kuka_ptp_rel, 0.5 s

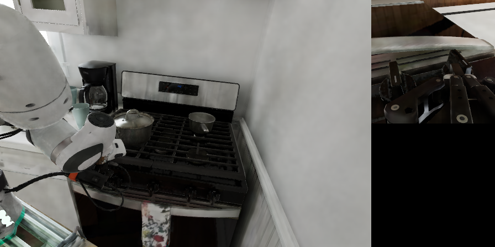R joints -117 39 55 -165 -60 165 -17, 276 -89 -9, 16 38 -91, -27 90 33, 0. Camera -118 -605 525, 85 33 -42, 40 -91 9

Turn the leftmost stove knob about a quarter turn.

PTP_REL {A1 0.05, A2 0.20, A3 -0.07, A4 0.15, A5 -0.32, A6 -0.14, A7 0.25}
